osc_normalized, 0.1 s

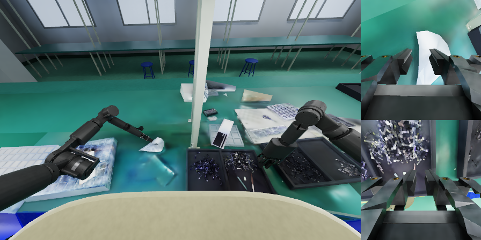R 420 -429 116, 0 0 -100, -14 -99 0, 17. L 668 245 37, 15 -53 -83, -62 -71 34, 35. Base. Camera 113 -1 746, 73 2 -68, 0 -100 -3

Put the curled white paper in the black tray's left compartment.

[0.000, 0.000, 0.000, 0.000, 0.000, 0.000, 0.50, 0.018, -0.028, -0.008, -0.008, -0.013, 0.010, 0.02, 0.000, 0.000, 0.000]
